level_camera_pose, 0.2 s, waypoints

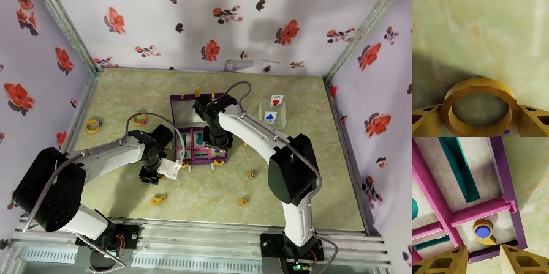R 50 705 329, 3 100 0, 97 -3 -24, 25. L -179 772 256, -3 100 -1, -19 -1 -98, 60. Camera 784, 1 88 47, 100 -1 0
R512676332503600500597497476025 L455693314497600499481499402060

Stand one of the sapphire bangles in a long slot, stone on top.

R513675332502600501597498476024 L455694314496600499482498402054
